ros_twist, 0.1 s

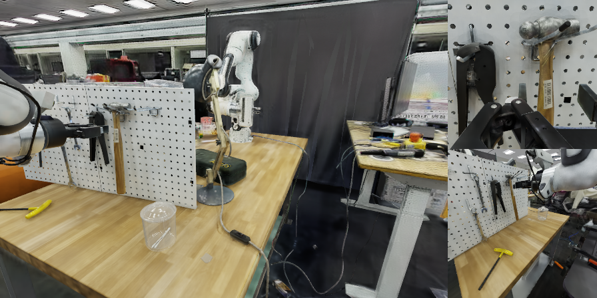R 554 184 291, 99 13 -10, 13 -99 0, 59. Camera 170 -492 444, 82 49 -30, 52 -86 1

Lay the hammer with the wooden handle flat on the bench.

twist: {linear: {x: 0.069, y: 0.010, z: -0.010}, angular: {x: 0.00, y: 0.00, z: 0.00}}
gripper: {position: 0.060}
